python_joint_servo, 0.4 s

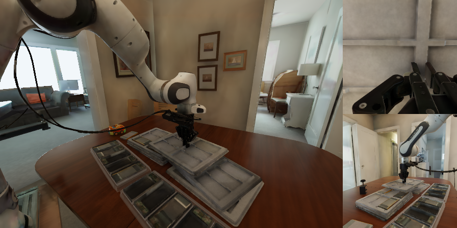R joints -16 32 10 -104 -9 136 0, 646 -77 90, -1 -1 -100, 0 100 -1, 16. Camera 181 -494 438, 64 72 -29, 74 -67 -2
arm.servo_j([-0.271, 0.567, 0.169, -1.816, -0.155, 2.371, -0.004])
arm.gripper.move(0.016)

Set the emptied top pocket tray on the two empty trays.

arm.servo_j([-0.389, 0.646, 0.113, -1.668, -0.120, 2.301, -0.108])
arm.gripper.move(0.000)
